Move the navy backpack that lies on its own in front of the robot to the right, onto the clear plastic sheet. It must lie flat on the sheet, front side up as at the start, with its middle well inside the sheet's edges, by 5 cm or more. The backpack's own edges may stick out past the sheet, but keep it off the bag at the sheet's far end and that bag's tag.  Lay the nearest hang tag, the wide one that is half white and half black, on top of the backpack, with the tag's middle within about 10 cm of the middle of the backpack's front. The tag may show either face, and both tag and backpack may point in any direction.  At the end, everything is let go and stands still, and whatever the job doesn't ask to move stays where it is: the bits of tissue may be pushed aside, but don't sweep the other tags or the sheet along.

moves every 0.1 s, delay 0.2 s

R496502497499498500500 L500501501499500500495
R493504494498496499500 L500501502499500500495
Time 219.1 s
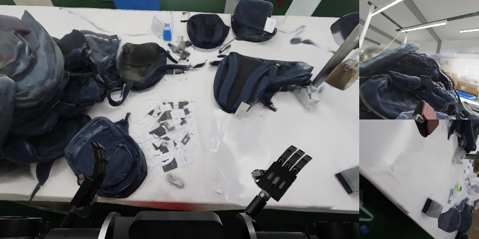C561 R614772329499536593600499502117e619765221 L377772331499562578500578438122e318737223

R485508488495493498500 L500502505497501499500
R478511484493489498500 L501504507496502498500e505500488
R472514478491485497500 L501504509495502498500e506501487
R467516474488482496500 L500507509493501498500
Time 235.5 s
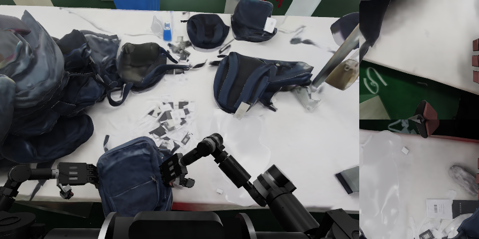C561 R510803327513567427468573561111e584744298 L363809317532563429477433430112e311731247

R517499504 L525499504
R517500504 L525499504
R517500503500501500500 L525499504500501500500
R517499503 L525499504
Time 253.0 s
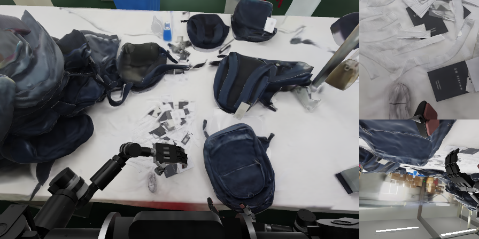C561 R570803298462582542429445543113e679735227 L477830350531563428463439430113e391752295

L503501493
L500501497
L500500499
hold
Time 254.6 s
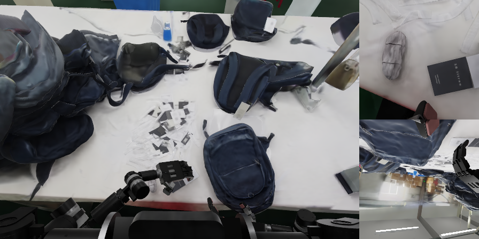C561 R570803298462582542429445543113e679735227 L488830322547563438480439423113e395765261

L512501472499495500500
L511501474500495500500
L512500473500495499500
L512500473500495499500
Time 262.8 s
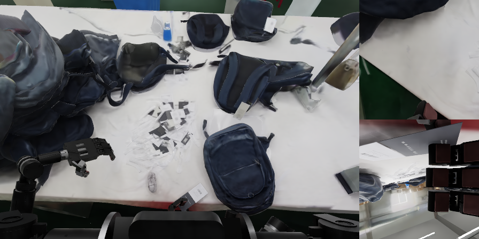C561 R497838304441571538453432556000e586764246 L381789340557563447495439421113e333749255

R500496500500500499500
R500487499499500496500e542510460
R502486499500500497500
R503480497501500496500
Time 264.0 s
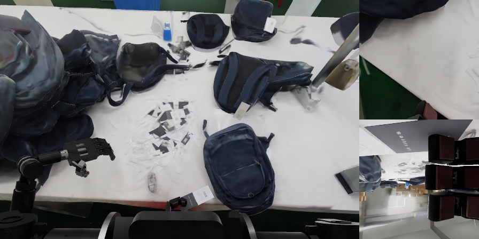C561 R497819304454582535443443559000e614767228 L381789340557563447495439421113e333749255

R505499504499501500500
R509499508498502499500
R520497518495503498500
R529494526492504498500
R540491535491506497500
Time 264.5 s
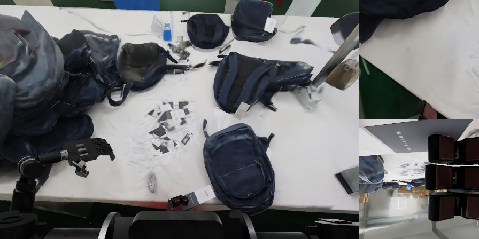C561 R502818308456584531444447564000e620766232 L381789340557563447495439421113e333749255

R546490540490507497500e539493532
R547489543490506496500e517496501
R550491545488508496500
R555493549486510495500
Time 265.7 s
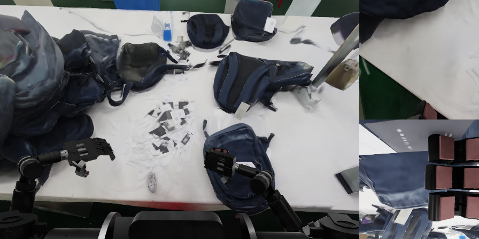C561 R565816361474595481473512596000e631762259 L381789340557563447495439421113e333749255

R516516516496503498500
R506520506
R501519502
R500513499500500500514
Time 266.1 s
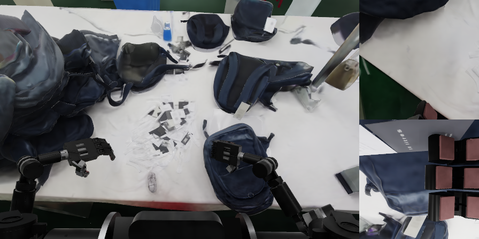C561 R571822367476594477478518596000e632761266 L381789340557563447495439421113e333749255

R500507498500500500507
R499504497500500500505
R499501497500500500508
R500500497500500500511
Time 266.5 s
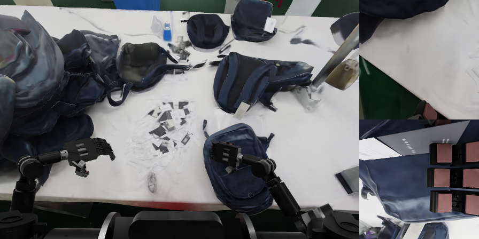C561 R571826366476594477478518596012e631761266 L381789340557563447495439421113e333749255

R500500497500500500508
R499500491500500500506
R499500484500500500505
R498500475500500500510
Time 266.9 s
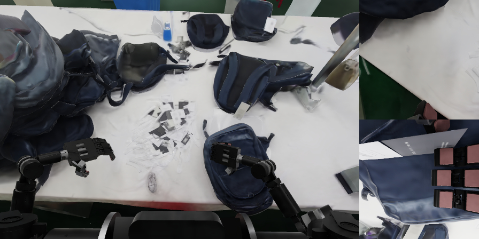C561 R571826364476594477477517596027e632761263 L381789340557563447495439421113e333749255

R497500469500500500510
R497489465500500500517
R497477463500500500515
R497469469500499500517
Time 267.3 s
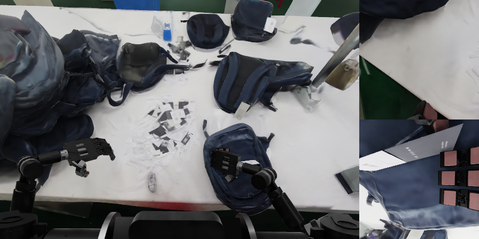C561 R569824351475594477478518596049e634763254 L381789340557563447495439421113e333749255

R498464476500499500513
R499473486501500500508
R499484492
R500493496e505499500
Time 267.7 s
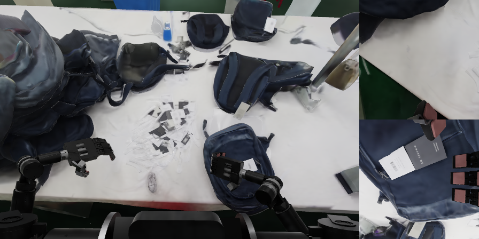C561 R568810340475594477477517596070e636763246 L381789340557563447495439421113e333749255

Re505499503
hold
hold
hold
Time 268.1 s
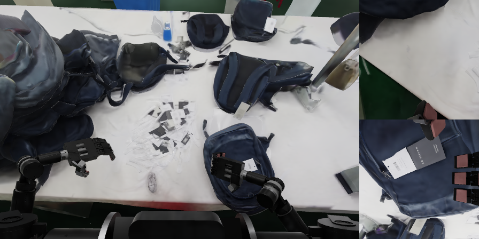C561 R568809339475594477477517596071e637763245 L381789340557563447495439421113e333749255

hold
hold
hold
hold
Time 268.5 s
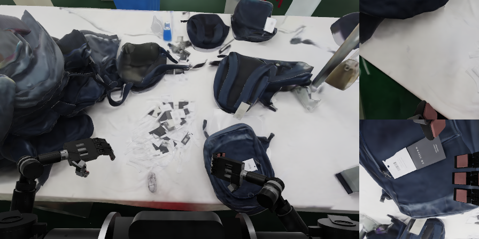C561 R568809339475594477477517596071e637763245 L381789340557563447495439421113e333749255

hold
hold
hold
hold
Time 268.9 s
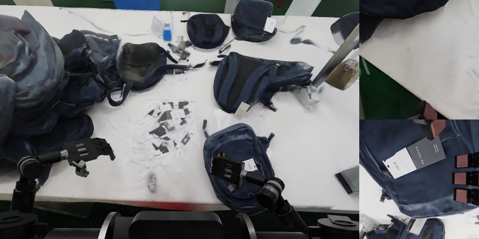C561 R568809339475594477477517596071e637763245 L381789340557563447495439421113e333749255

hold
hold
hold
hold
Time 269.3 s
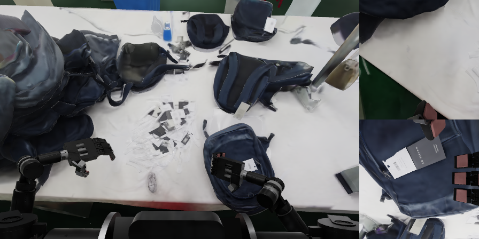C561 R568809339475594477477517596071e637763245 L381789340557563447495439421113e333749255

done
